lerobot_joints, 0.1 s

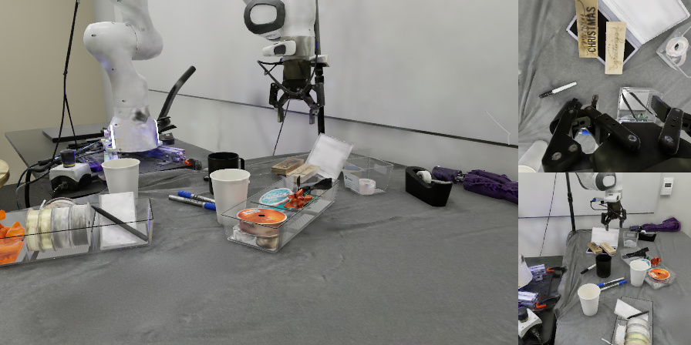R joints 17 13 12 -126 -7 140 100, 492 263 184, 3 -1 -100, 93 37 2, 84. Camera 1236 -448 353, -75 59 -29, 62 79 0
{"j1.pos": 16.6, "j2.pos": 13.0, "j3.pos": 12.0, "j4.pos": -126.3, "j5.pos": -7.2, "j6.pos": 139.8, "j7.pos": 100.5, "grip.pos": 100}

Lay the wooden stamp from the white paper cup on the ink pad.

{"j1.pos": 15.6, "j2.pos": 11.9, "j3.pos": 13.2, "j4.pos": -126.8, "j5.pos": -5.0, "j6.pos": 138.3, "j7.pos": 99.3, "grip.pos": 100}
